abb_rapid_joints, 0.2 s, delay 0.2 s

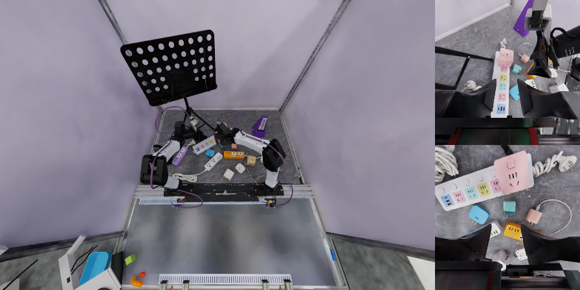R joints 45 109 86 -38 13 25, 322 -2 106, 47 18 -86, 31 -95 -3, 73. L joints -8 84 48 7 47 10, 359 136 170, 49 -81 -33, -80 -57 21, 49. Camera -151 35 941, 48 0 -88, 0 -100 -1
T_ROB_R: MoveAbsJ [45.4,108.9,85.6,-38.4,13.0,25.5], vmax, fine, tool0;
T_ROB_R: g_MoveTo 73.2;
T_ROB_L: MoveAbsJ [-7.6,84.0,47.8,6.6,47.1,10.4], vmax, fine, tool0;
T_ROB_L: g_MoveTo 48.9;

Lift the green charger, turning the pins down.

T_ROB_R: MoveAbsJ [45.8,109.3,81.2,-34.4,15.0,27.0], vmax, fine, tool0;
T_ROB_R: g_MoveTo 72.0;
T_ROB_L: g_MoveTo 48.5;
